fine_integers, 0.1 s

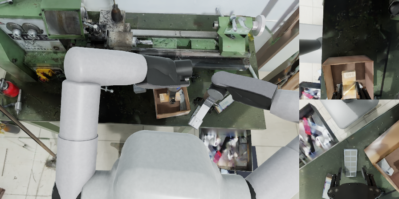R 332 -193 43, 0 0 -100, 56 83 0, 54. L 364 -41 100, 1 0 -100, 99 13 1, 37. Camera 61 39 971, 31 1 -95, 4 -100 0
33223,-19282,4318,-9258,-30018,30,5432,36390,-4081,9980,20604,23559,87,3736

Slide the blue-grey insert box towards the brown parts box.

33227,-19289,4316,-9275,-30025,7,5403,34848,-3626,7018,20780,23617,4,2504
